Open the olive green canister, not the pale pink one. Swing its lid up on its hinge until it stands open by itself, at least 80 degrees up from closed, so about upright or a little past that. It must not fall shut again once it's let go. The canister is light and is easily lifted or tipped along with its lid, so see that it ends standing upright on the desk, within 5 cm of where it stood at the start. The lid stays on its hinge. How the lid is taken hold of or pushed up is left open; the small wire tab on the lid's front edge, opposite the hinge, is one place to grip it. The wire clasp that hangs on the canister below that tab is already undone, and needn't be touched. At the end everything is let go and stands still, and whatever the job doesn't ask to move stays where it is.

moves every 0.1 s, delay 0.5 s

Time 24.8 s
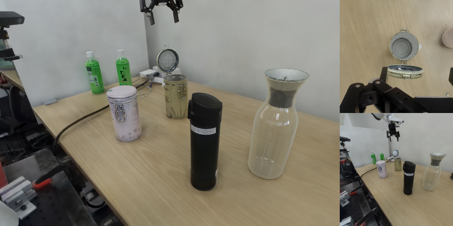C527 R495516444513595472410500455087e432444357

done
